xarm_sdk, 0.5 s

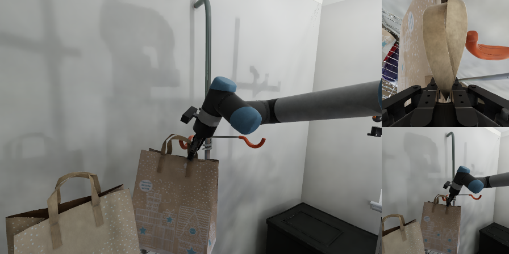R 611 54 352, 47 0 -88, 44 -86 24, 10. Camera 44 609 596, 71 -68 -17, -69 -72 1
arm.set_servo_cartesian([610.6, 54.2, 352.1, 165.0, -24.2, 33.4])
arm.set_gripper_position(96)

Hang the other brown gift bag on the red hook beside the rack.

arm.set_servo_cartesian([621.6, 25.7, 355.9, 172.8, -24.6, 26.3])
arm.set_gripper_position(1)
